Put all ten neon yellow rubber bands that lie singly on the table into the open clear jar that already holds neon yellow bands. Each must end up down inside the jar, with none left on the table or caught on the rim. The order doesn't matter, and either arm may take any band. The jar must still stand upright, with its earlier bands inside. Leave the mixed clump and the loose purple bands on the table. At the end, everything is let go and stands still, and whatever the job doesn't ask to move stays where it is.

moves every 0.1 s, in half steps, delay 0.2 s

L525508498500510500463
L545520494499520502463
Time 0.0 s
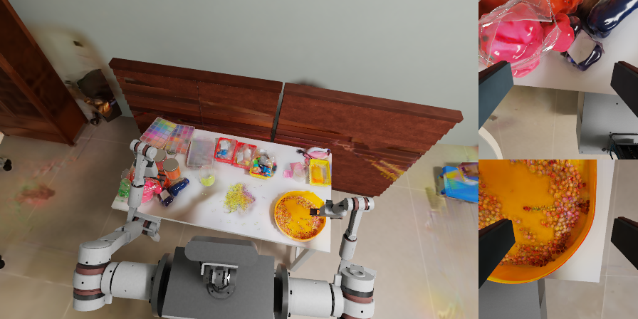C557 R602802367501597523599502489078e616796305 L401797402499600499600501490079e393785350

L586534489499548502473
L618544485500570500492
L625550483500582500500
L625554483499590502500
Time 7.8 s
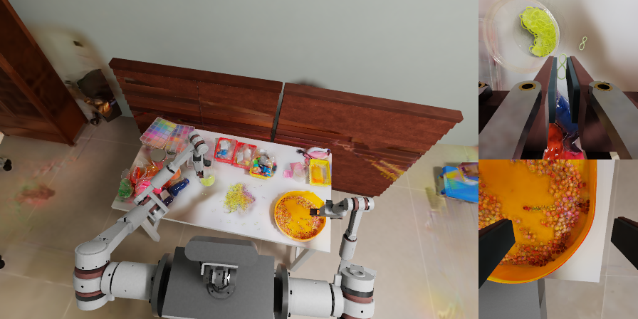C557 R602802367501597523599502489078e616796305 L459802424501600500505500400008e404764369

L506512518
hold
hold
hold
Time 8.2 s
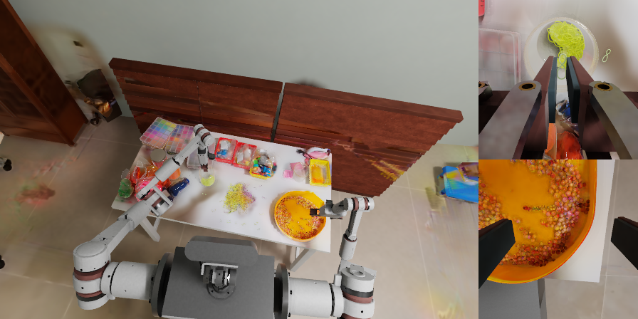C557 R602802367501597523599502489078e616796305 L462803430501600500505500400008e408759371

L504522498
L507544498
L505568497
L501582498
L498564496
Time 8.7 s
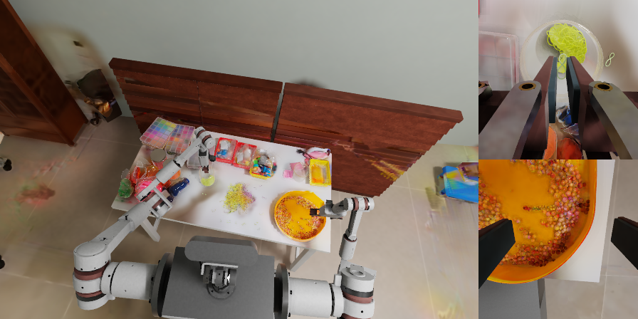C557 R602802367501597523599502489078e616796305 L463814430501600500505500400008e408763369

L498542496
L501520498
L500506497
hold
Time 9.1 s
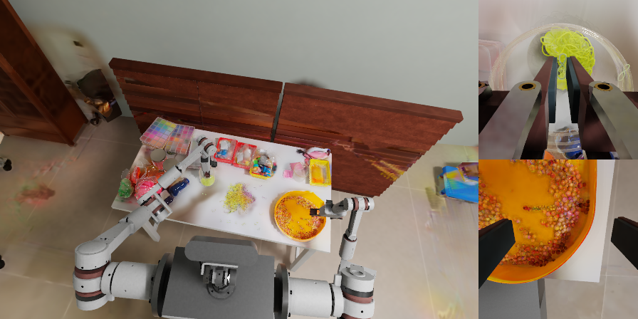C557 R602802367501597523599502489078e616796305 L463822429501600500505499400008e407766367

hold
L499500502502500501523
L499498502500500500523
L500478500500500500519
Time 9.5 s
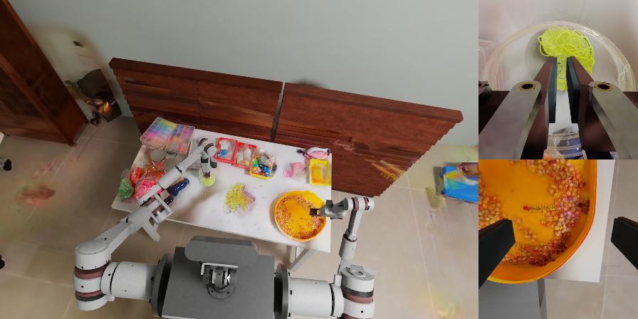C557 R602802367501597523599502489078e616796305 L463822429501600500505500400011e407766367

L500460500
L502422501500506500500
L502390501500512500500
L499390486501548498500
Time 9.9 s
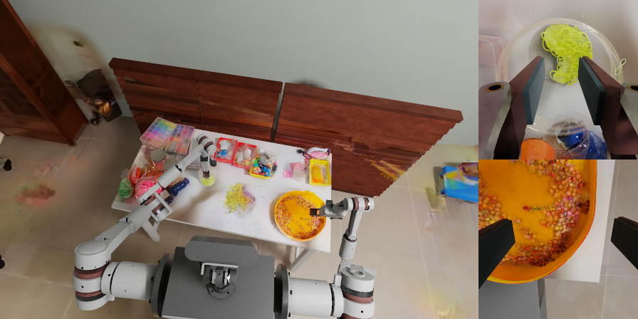C557 R602802367501597523599502489078e616796305 L462813429500600499503499400030e407763369

L494402466501582498500
L487440444503588500500
L484474426503590500500
L483526430500588500500
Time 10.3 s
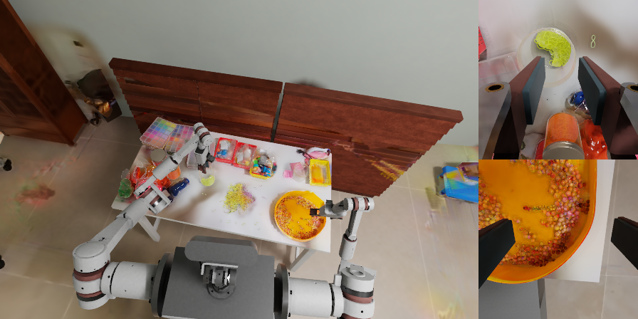C557 R602802367501597523599502489078e616796305 L461792419501600501444501417030e401758372

L485566440500588500500
L487588463499558502500
L493592489499526502500
L495586496499510502500
